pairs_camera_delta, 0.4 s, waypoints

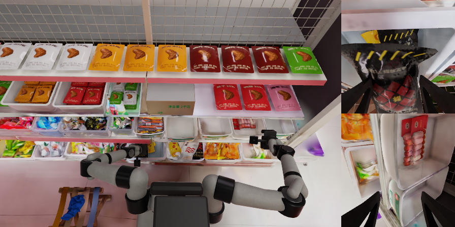R 537 137 1188, 1 -10 100, 2 -100 -10, 59. L -215 244 1427, 0 6 100, -100 -3 1, 66. Camera 1486, 1 -54 -84

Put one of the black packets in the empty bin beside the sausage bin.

R: position x=+0 y=+0 z=+0 rotation rx=+0.1 ry=+0.1 rz=+0.0 grip=+2 | L: position x=+26 y=+43 z=-36 rotation rx=-16.4 ry=-0.5 rz=-0.3 grip=-6
